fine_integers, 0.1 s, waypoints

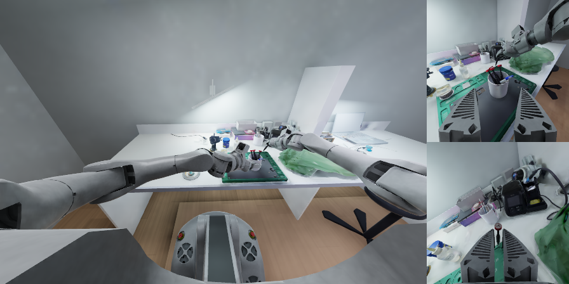R 547 -416 99, 83 -5 -56, -31 -87 -38, 23. L 316 -196 127, 64 -58 -50, -67 -74 0, 118. Base. Camera -236 28 577, 87 -1 -50, -2 -100 0
54747,-41556,9894,-25222,6974,-13544,2295,31647,-19587,12728,22789,-8859,13206,11755,0,0,0

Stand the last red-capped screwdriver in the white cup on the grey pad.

54836,-41295,10045,-25336,6904,-13465,2392,31659,-19641,12810,22686,-8920,13076,11766,-10,-6,2
